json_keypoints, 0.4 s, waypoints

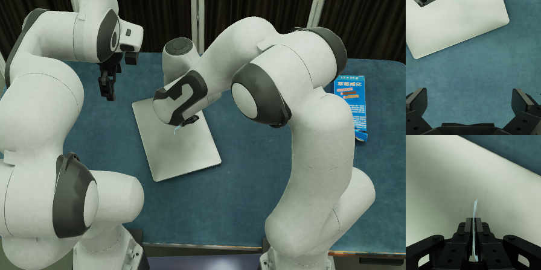R 388 83 84, 1 1 -100, -69 -73 -1, 3. L 329 243 320, -1 1 -100, -100 0 1, 85. Camera -425 -32 1286, 54 4 -84, 7 -100 0
{"right": {"points": [386.8, 82.1, 204.4, 396.0, 91.3, 84.6, 380.4, 74.8, 84.3]}, "left": {"points": [330.1, 242.2, 439.6, 276.5, 243.4, 320.1, 381.5, 243.1, 319.2]}}

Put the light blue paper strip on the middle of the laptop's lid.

{"right": {"points": [397.8, 104.7, 168.4, 403.9, 111.9, 48.3, 390.2, 97.4, 48.4]}}
